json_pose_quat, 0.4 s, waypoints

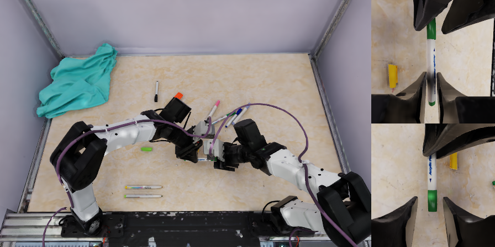R 206 -104 68, 15 75 -64, 98 -1 22, 38. L 215 -36 72, -20 -70 -69, -96 0 27, 12. Camera -156 -26 969, 49 2 -87, 0 -100 -3
{"right": {"position": [0.206, -0.104, 0.068], "rotation": [0.219, -0.611, -0.668, -0.364], "gripper": 0.038}, "left": {"position": [0.215, -0.036, 0.072], "rotation": [0.353, 0.684, -0.614, 0.173], "gripper": 0.012}}

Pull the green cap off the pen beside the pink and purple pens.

{"right": {"position": [0.207, -0.102, 0.071], "rotation": [0.219, -0.610, -0.667, -0.367]}, "left": {"position": [0.217, -0.035, 0.074], "rotation": [0.348, 0.683, -0.616, 0.181], "gripper": 0.000}}
